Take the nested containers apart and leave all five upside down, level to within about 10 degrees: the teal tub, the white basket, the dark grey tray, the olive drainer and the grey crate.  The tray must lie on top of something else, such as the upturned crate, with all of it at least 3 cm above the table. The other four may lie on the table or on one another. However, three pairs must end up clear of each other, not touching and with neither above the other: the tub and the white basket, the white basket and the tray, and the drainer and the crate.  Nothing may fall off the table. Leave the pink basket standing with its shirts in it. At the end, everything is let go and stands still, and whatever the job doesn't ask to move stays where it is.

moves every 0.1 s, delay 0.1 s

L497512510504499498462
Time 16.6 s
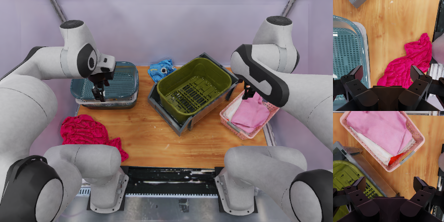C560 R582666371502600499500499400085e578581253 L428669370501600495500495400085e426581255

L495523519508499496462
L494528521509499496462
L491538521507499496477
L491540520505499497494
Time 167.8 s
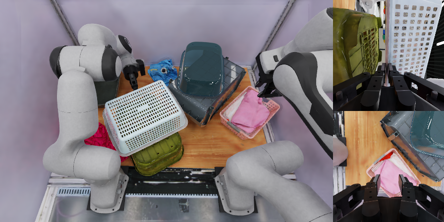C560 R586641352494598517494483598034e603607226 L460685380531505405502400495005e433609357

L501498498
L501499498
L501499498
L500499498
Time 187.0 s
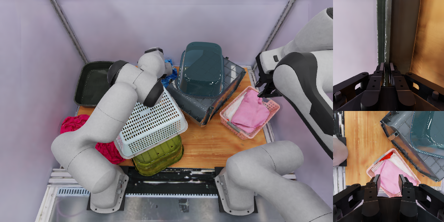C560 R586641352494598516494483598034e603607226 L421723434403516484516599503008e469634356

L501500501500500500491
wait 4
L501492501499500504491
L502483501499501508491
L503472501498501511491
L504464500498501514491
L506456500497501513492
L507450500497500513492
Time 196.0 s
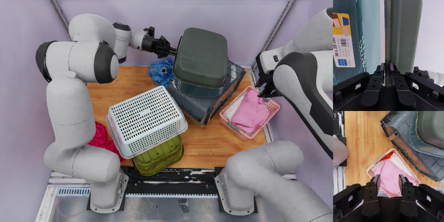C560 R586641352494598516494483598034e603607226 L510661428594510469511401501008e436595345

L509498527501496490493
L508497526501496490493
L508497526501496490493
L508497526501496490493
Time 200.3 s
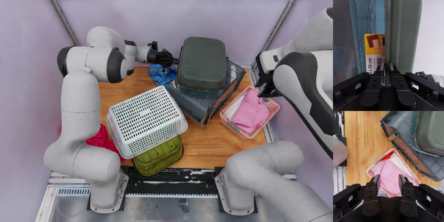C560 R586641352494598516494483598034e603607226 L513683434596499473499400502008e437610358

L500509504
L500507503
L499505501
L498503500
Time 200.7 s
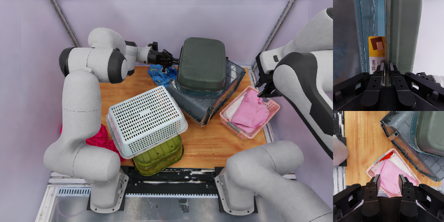C560 R586641352494598516494483598034e603607226 L513684435596499473499400502008e437612359

L498501499
L498500498
L499500498
L499501498
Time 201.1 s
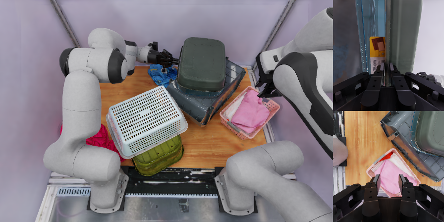C560 R586641352494598516494483598034e603607226 L513685435596499472499400501008e437613359

L499501498
L499501498
L499501498
L500500498
L500500498
L500500498500500501515
L500500498500500501515
L500500498500500501515
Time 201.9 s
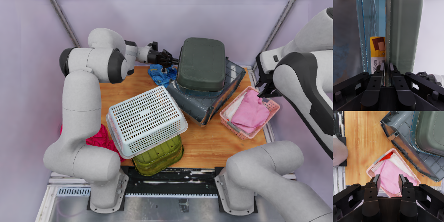C560 R586641352494598516494483598034e603607226 L513685435596500471500400501016e437613359

L500499499500500500506
L501498500
L501498500
L501498500
L501498500
L501498500
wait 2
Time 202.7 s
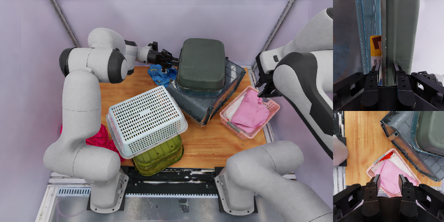C560 R586641352494598516494483598034e603607226 L513685435596500471500400501022e437613359

L492500501
L485500502
L483500502
L480500502499499498500
L480500500499500496500
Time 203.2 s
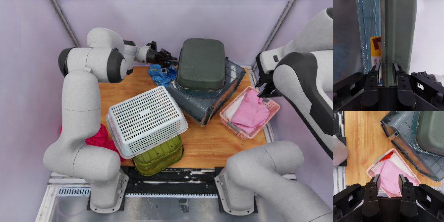C560 R586641352494598516494483598034e603607226 L510685436596500473500400501022e436613359

L481500498499500495500
L483500498499500495500
L486501498499500495500
L489501499497498489500
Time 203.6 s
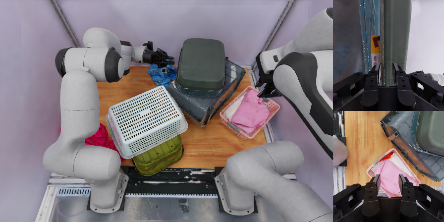C560 R586641352494598516494483598034e603607226 L505684437597498474498400501022e433613360

L490501499496496482500
L490501501495494475500
L490503504494491471500
L492505506495493477500
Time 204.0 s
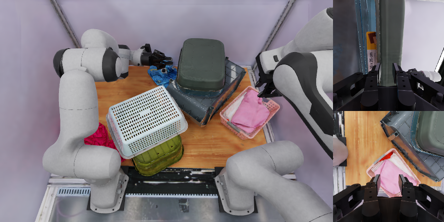C560 R586641352494598516494483598034e603607226 L503683435596482477483402504022e431615361

L494505507496495484500
L496502508498497490500
L497497509499497493500
L498496509500498494500
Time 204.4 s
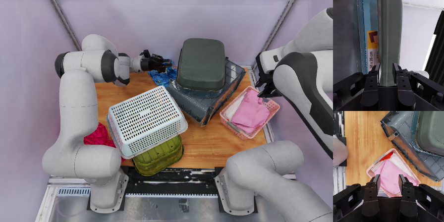C560 R586641352494598516494483598034e603607226 L502685434594473481474404507022e429619364

L498496509500498494500
L498499507500499495500
L498502505500499497500
L499504504
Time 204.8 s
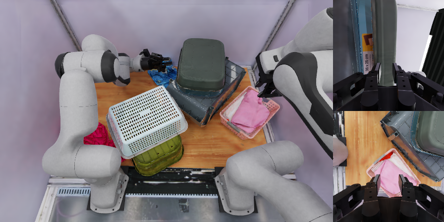C560 R586641352494598516494483598034e603607226 L502683436593469482470405506022e428620364

L499504502
L500502501
hold
hold
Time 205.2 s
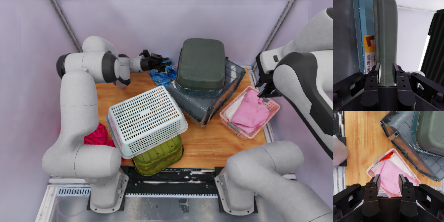C560 R586641352494598516494483598034e603607226 L501685437593468483469405506022e428622365

L501498499
hold
hold
hold
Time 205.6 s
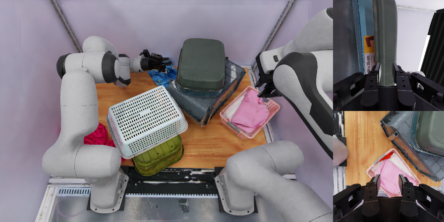C560 R586641352494598516494483598034e603607226 L502685437593468482468405506022e428622365

hold
hold
hold
hold
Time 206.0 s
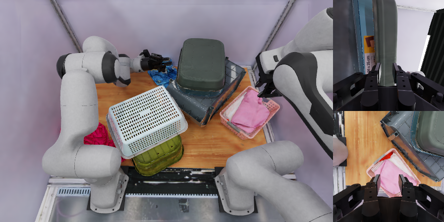C560 R586641352494598516494483598034e603607226 L502685437593468482468405506022e428622365

hold
hold
hold
hold
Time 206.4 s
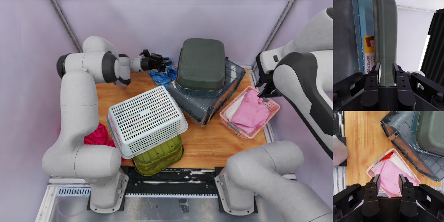C560 R586641352494598516494483598034e603607226 L502685437593468482468405506022e428622365

hold
hold
hold
hold
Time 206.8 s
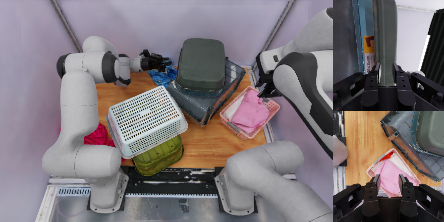C560 R586641352494598516494483598034e603607226 L502685437593468482468405506022e428622365

done
